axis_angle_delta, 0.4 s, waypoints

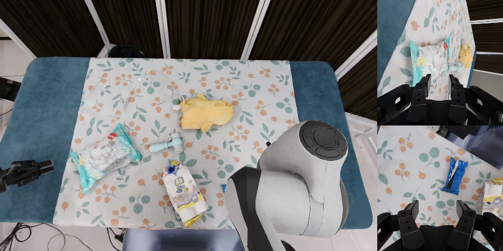R 348 -205 197, 0 0 -100, -50 86 0, 60. L 357 445 126, 47 -74 -49, 27 -41 87, 30. Camera 229 -11 842, 38 2 -92, 5 -100 0

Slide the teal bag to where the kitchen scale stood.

right position: 0.0 0.0 0.0
left position: -0.7 -1.2 5.6; rotation: -0.75 -0.66 -0.04 0.9; gripper: 3.0
